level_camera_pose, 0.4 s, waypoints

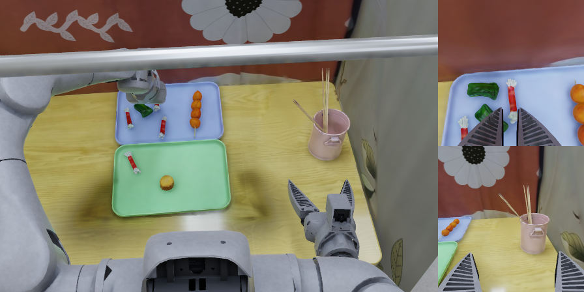R 228 991 601, -1 37 93, 100 1 1, 119. L -188 1095 949, 0 86 50, 100 1 -1, 20. Camera 1149, 0 81 58, 100 0 0
R557748400499537593600501501119 L453774487500586550600501499020

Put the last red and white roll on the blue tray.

L448771448486588546595500530020
